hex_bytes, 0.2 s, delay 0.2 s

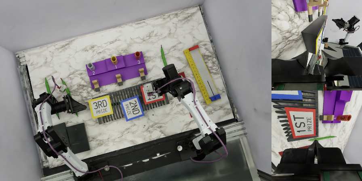R 133 1196 177, -47 87 15, -26 -30 92, 0. L -289 1261 53, 90 30 31, 28 -95 12, 46. Camera 1342, 0 99 11, 100 0 0

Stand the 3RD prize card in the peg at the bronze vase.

8127F87FD80980C7FAFFF8008008008008008007D3
